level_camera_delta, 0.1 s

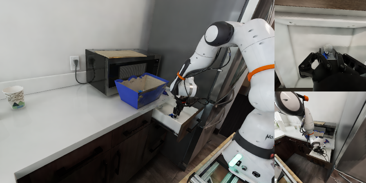R 407 604 909, 1 100 -2, -70 -1 -72, 52. Camera 496, 5 43 90, 99 -13 0

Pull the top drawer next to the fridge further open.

R502505503501500501499
